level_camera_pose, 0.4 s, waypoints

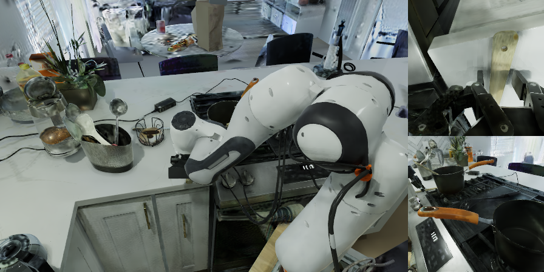R -54 741 710, 1 94 35, -100 0 4, 38. Camera 758, 0 63 78, 100 0 0
R486685428501594535400500504038

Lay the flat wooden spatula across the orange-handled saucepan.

R486686428501594534400500504000
